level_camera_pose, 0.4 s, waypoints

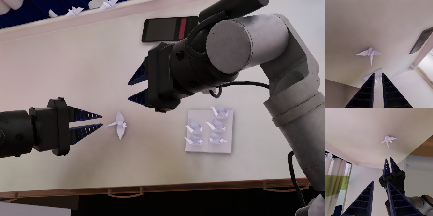R -244 550 257, -81 58 9, -2 13 -99, 29. L -367 637 234, 53 78 33, 12 -45 88, 17. Camera 726, -29 89 35, 95 31 0
R439637314419558509498513401029 L408659309553578533512455588017

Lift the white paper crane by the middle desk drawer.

R439637314419558509498513401030 L403666306550578539517447583018
